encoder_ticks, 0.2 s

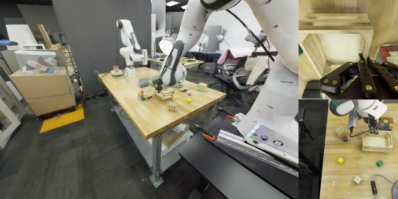R joints 14 40 -12 -124 1 189 16, 648 10 65, 43 -8 -90, 19 98 0, 6. Camera 14 572 461, 71 -51 -49, -59 -81 -3
2213,2506,1914,635,2056,4202,2228,6

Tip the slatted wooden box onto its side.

2236,2441,1883,624,2020,4084,2183,0
